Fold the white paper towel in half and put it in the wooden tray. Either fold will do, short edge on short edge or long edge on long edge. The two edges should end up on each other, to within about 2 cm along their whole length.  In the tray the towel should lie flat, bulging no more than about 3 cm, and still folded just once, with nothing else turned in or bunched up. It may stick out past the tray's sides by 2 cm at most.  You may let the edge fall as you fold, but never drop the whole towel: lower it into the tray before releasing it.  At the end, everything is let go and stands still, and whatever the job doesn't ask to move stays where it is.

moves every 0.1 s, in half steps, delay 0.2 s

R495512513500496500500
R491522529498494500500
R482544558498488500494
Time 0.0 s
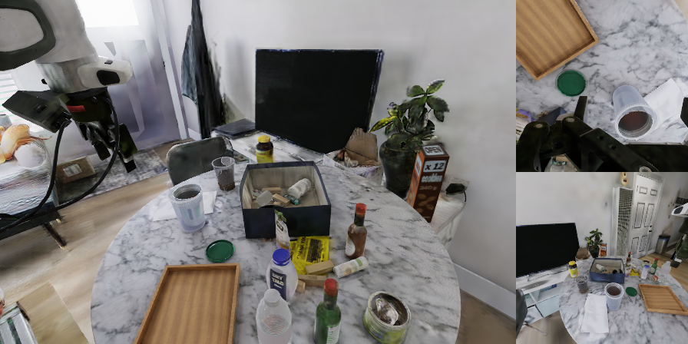C528 R418554376499599516417490555088e370459261

R473562582496482498494
R464580609494476499490
R460592630492472499495
R458600644490470501491
R460606653490470501495
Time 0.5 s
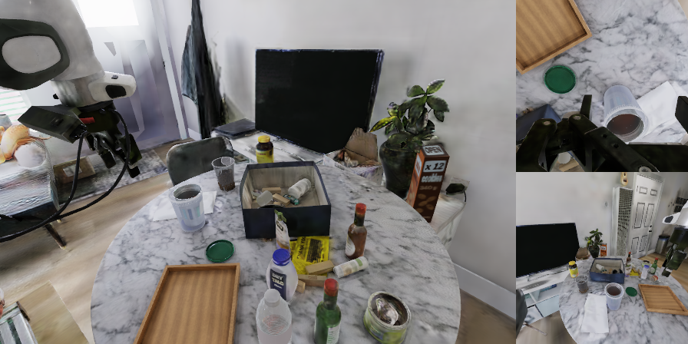C528 R414563385500599515413493549078e375455272

R461610655490468501489
R461612657490468501494
R461612659490470499490
R461610659492472499495
R459610661492474499491
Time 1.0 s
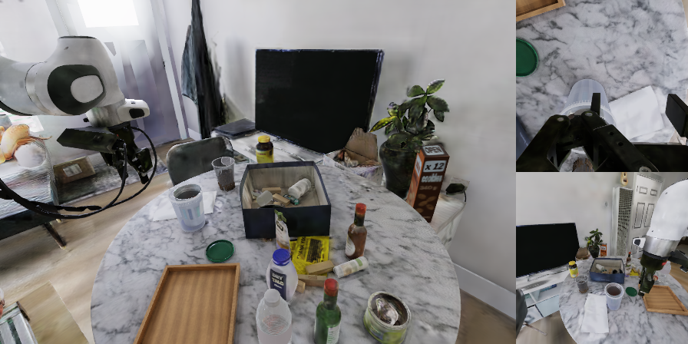C528 R405583411499600509404496529063e390454307

R457612658494474499494
R459616655494474499492
R462624649494474499500
R471630636494476497500
R479634624492478495500
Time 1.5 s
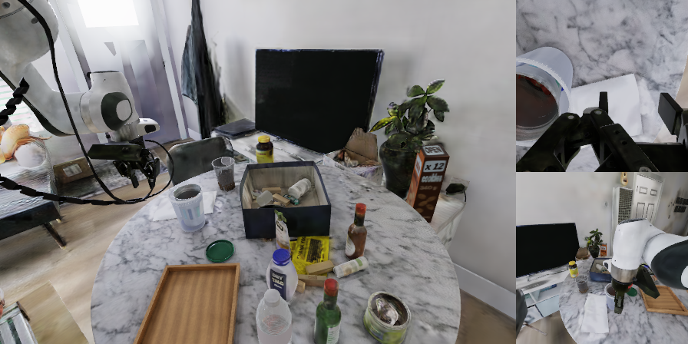C528 R396603435498600505401497511050e400467337

R485626605492480495500
R490614591492482495500
R496594578494484495500
R499576566495486493500
R502554553497488494500
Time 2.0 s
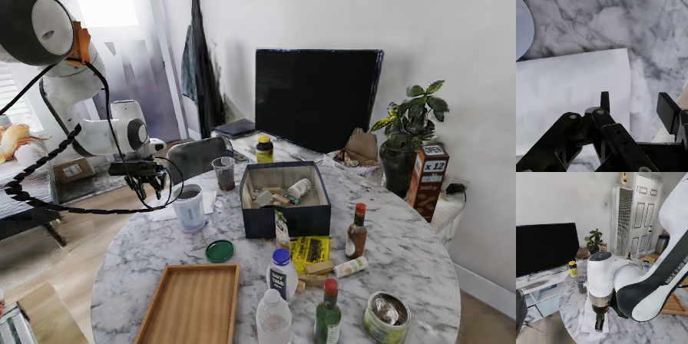C528 R391625451497600502400497500050e403486356

R506538541497490494500
R507520529497492494500
R510506521497492494500
R510500515497494494500
R511496511499494494500
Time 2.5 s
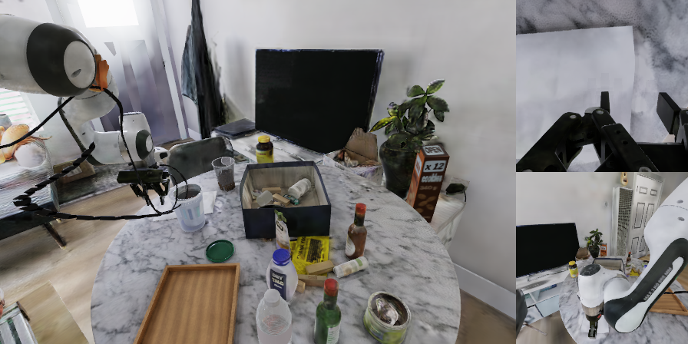C528 R390633456497600501400497497050e403496362

R511498509499496494500
R511498507499496494500
R508500505498496496500
R504500504
hold
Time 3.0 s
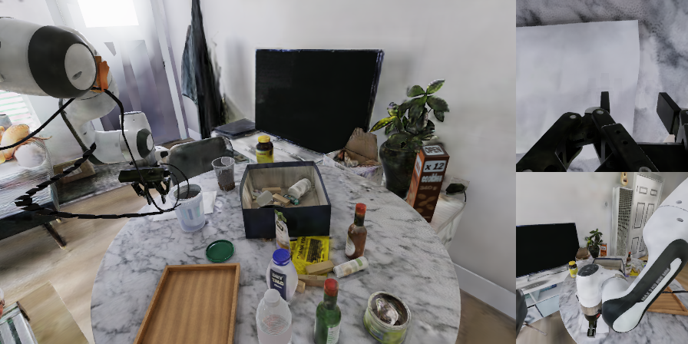C528 R391633457499600500400499495050e402497363

hold
hold
hold
hold
hold
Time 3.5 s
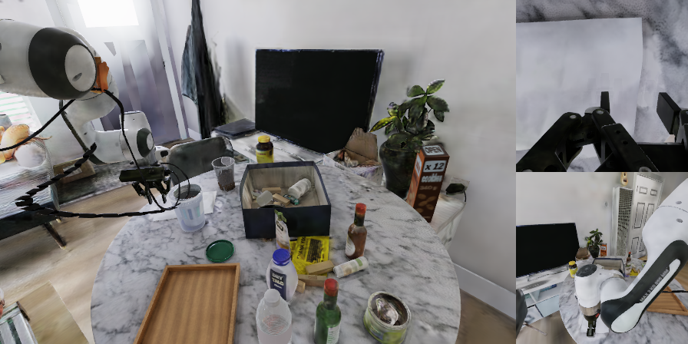C528 R391633458500600500400500494050e402498363

hold
R498504500
R496510500500498500500
R494514501
R492518501500496500500
R491520505
R491520505500494500500
R493520505
R497522506
R499520506
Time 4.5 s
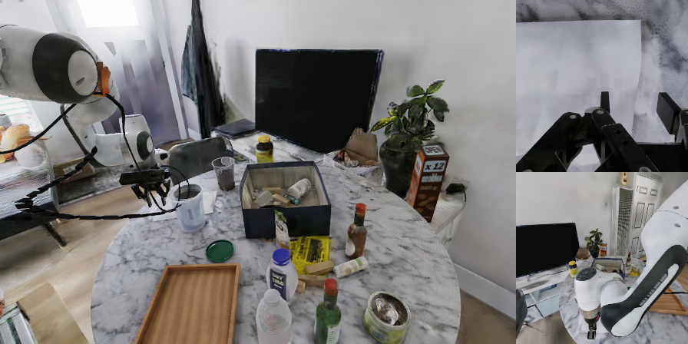C528 R390637457500600499400500491050e401500364

R499520506
R499520506
R499518508
R499520508
R499520508
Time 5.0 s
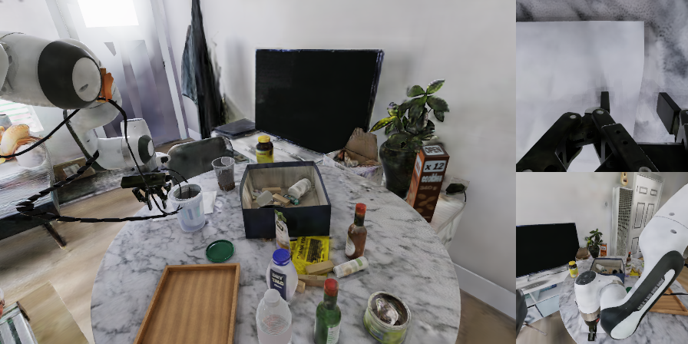C528 R390640457500600498400500490050e401502365

R499524508
R499530508
R500500500500500500500
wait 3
R500496500
R500492500
R500492500500500500460
R500494498500500500460
R498494498500500500460
R493496493500500502464
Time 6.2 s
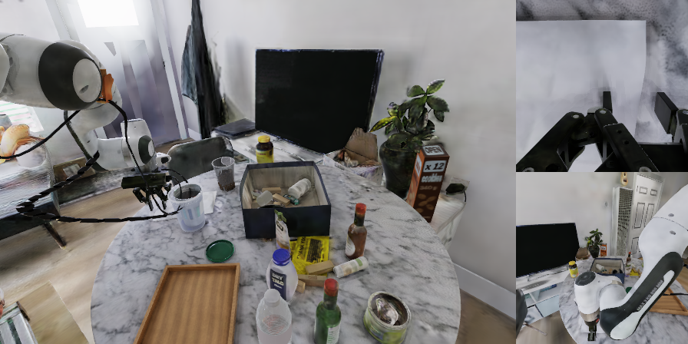C528 R391640458501600498400500490036e401502366

R489498491500500502474
R493500491498500502484
R495500491498500502491
R497500492498500502491
R497500492498500502491
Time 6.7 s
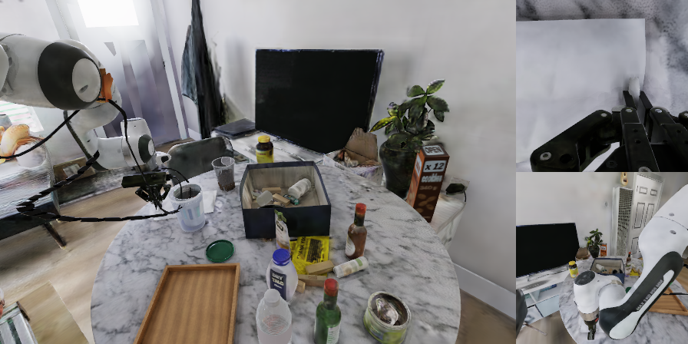C528 R390639458501600498401501490009e401502366

R497500492
R497498492
R497498492
R497498492
R498482496
R502466500
R507452509
R516438520
R525428529
R531424533
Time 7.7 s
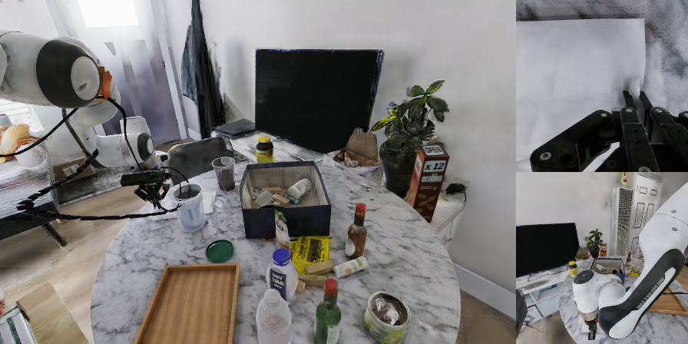C528 R390636457501600496401500489009e401500365

R540418540
R545416547
R559416549
R571418548
R570436542
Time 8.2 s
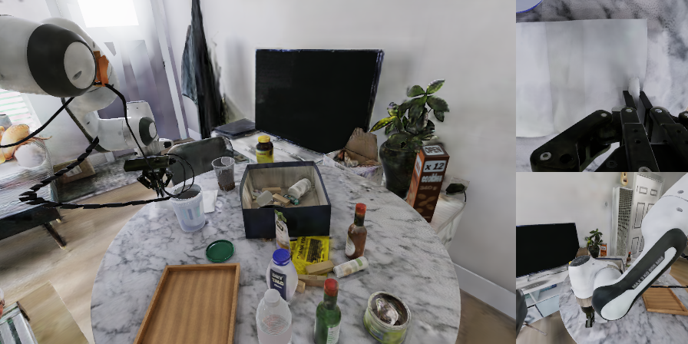C528 R397624461501600496401500489009e403496362

R559454534
R545470529
R533480526
R526482525
R523482527
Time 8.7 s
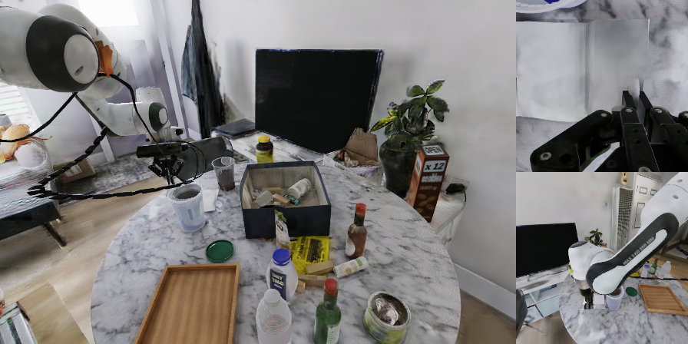C528 R407616463501600496401500489009e406494361

R523480527506502501491
R523480527506502501491
R525480527
R521482526
R516484524
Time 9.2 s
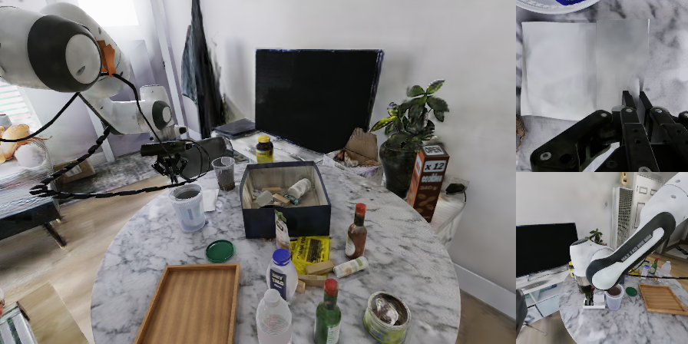C528 R411615464501600496401500489009e407494360

R512484523
R508486523
R508486523
R508486523
R506488521
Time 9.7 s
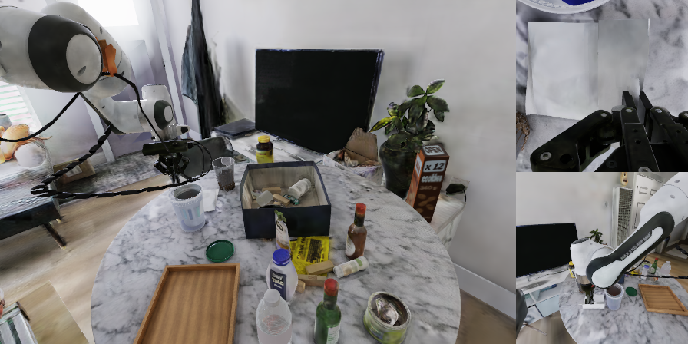C528 R412615464501600496401500489009e408494360

R504494515
R503500508
R502504504
R502508502
R500508502
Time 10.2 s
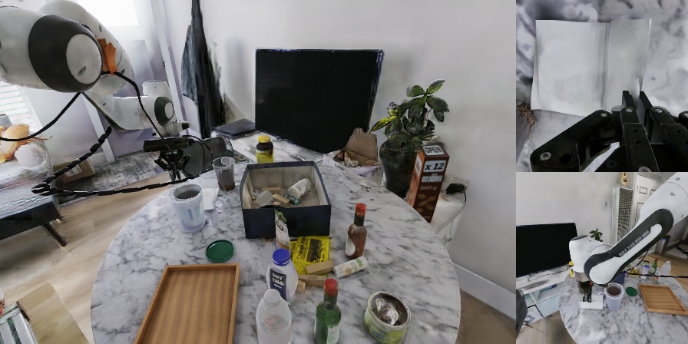C528 R412612467500600498401500490009e408494360

R500506502
R500504502
hold
hold
hold
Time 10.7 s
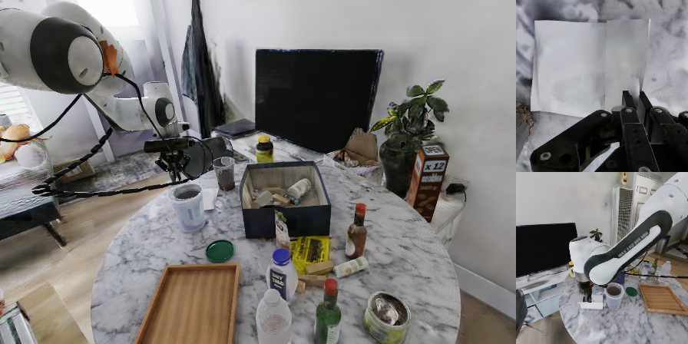C528 R412613467500600498401500490009e408495361

hold
R481506490
R460514480
R431526467
R410536454
R402550453
R404558456
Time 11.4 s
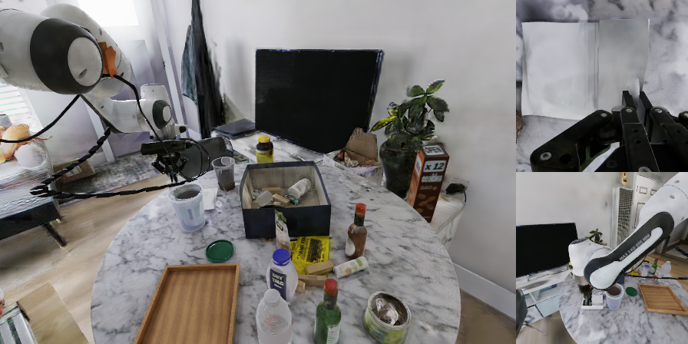C528 R406617465499600497401499488009e406495361

R421562463502506496491
R436568473503506494491
R460570484505504494491
R473570489505504492491
R487560493505504492491
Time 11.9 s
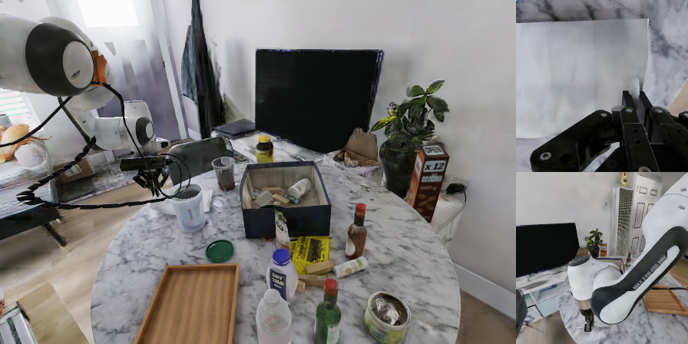C528 R389627459497600496401497489009e402496363

R492550495505502492491
R500530500505502492491
R506514505505502490491
R509504507505502490540
R509498509505502490540
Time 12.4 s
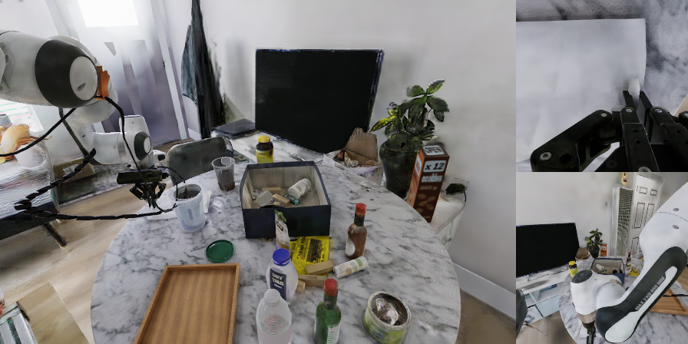C528 R385637457496600495401496489009e400501365

R507500507505502490539
R508500505505502490529
R506500503505502492520
R502500500502502496510
hold
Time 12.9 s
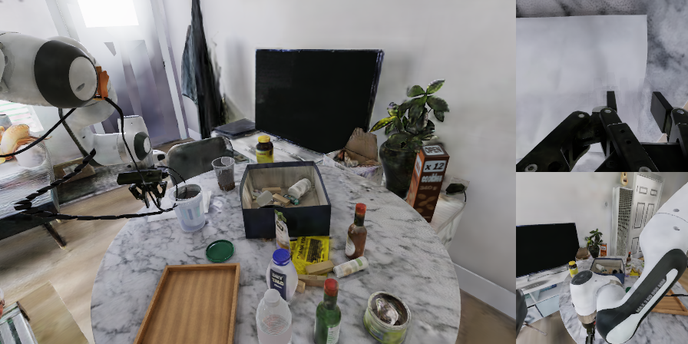C528 R386637458499600497401498490044e399502365

R503500494
R503500494
R501500494
R499498494
R498498496
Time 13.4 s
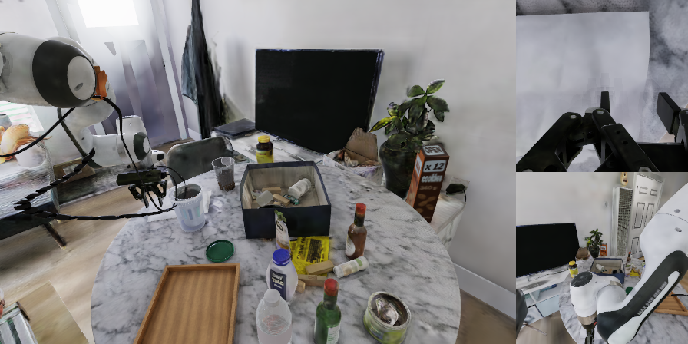C528 R386637459500600498400500490050e399501366

R500496498
R500478498
R500460498
R500460498
R499468494
R499480490
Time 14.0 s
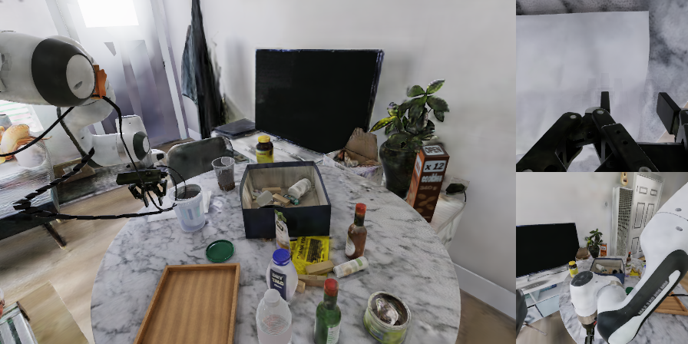C528 R386635460500600499400500490050e399501365

R497490488
R497494488
R497494488
R497492490
R499492492
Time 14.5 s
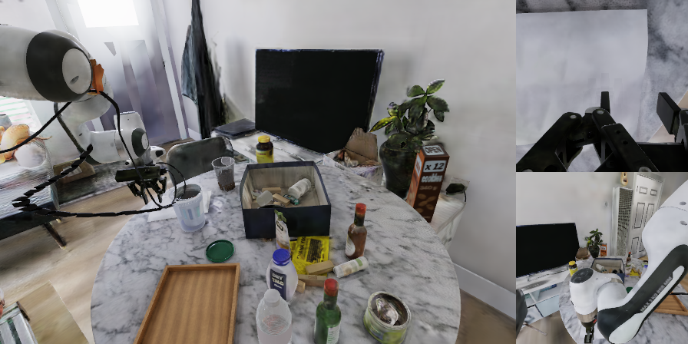C528 R386634459501600499401501490050e399499364

R498492496
R498496498
hold
R496502500
R496502500
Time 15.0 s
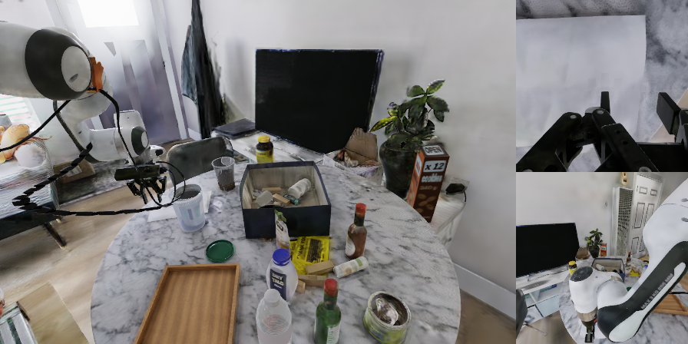C528 R387632458501600498400500490050e399498364

hold
hold
hold
hold
R498506502
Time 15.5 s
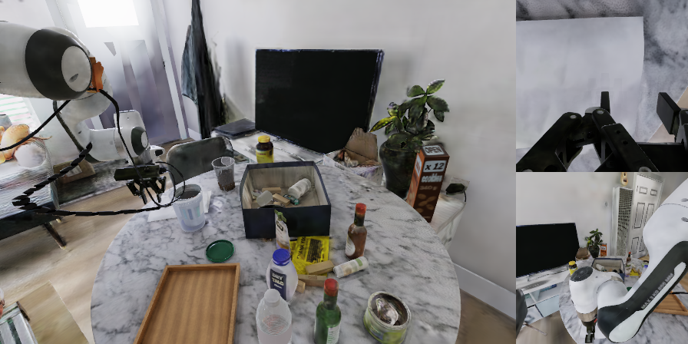C528 R386633458500600498400500491050e399498364

R494512499
R492516499502498500500
R490520499
R490524501506500501500
R489524505506500501500
R491528507506500501500
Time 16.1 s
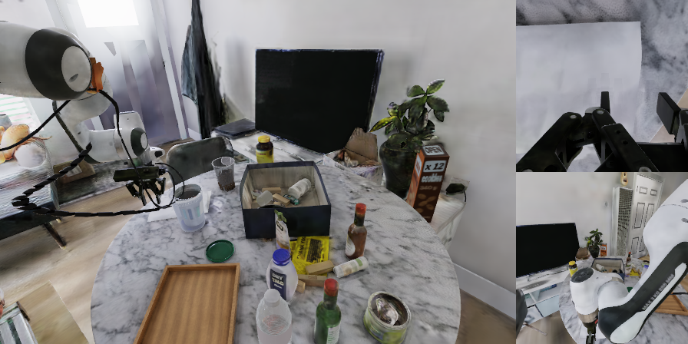C528 R385633457500600497400499491050e399498364

R493530509506500499500
R495530513506500499500
R497532514506500499500
R498534516506500499500
R498532518506500499500
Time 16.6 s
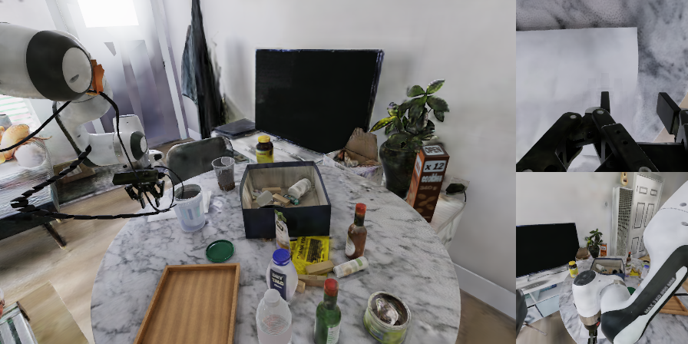C528 R384636455499600497400499490050e399498364

R500534518506500497500
R502534520506500497500
R502532520506500497500
R504534523506500497500
R504534523506500497500
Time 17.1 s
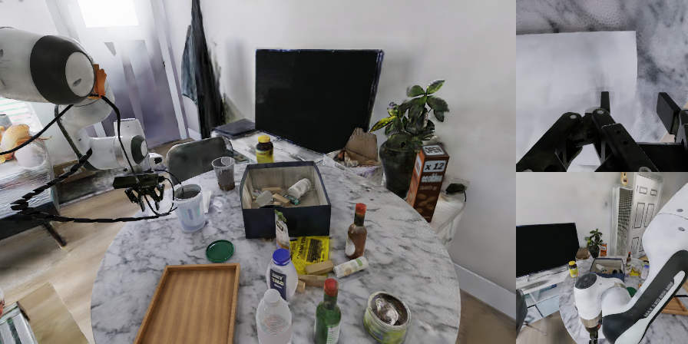C528 R384639455498600497401498490050e399500365

R505534525506500497500
R505536525506500497500
R505542525506500497500
R505546525506500497500
R505552525506500497500
R505556525506500497500
R500500500500500500500
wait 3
R500498500
R500492500
R500492500500500500460
R500494500500500500460
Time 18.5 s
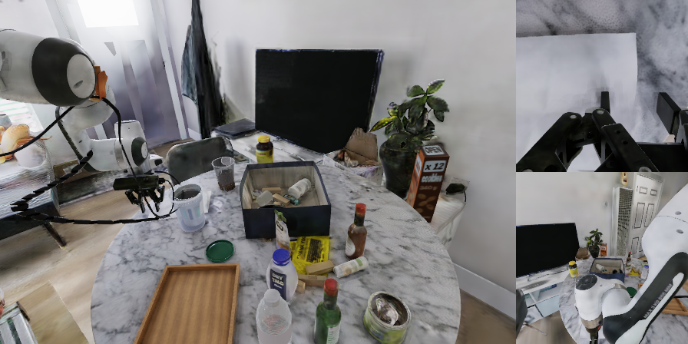C528 R384640454498600497400497491050e399501365

R500494498500498500460
R500496496500498500464
R500498496500498500474
R500498496500498500484
R500498498500498500491
